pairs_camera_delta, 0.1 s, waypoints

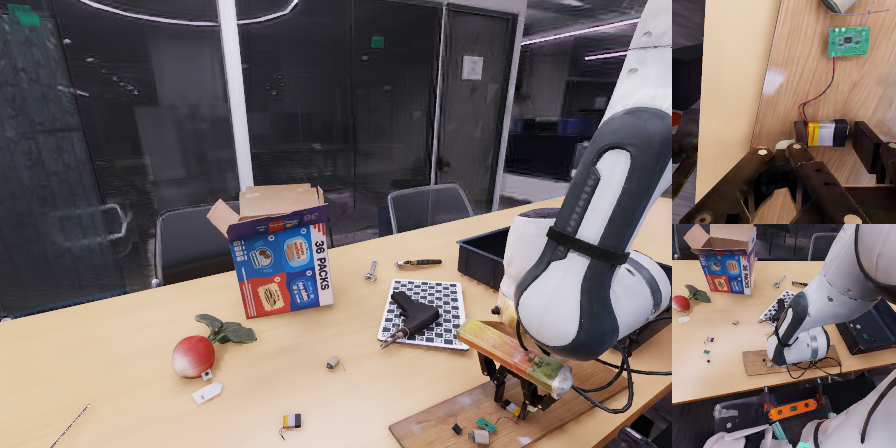R 302 309 563, 3 95 32, -60 -24 76, 41. Camera 506, -2 -95 -32

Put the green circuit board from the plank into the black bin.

position x=+0 y=-1 z=-2 rotation rx=-0.1 ry=+0.1 rz=+0.1 grip=-40
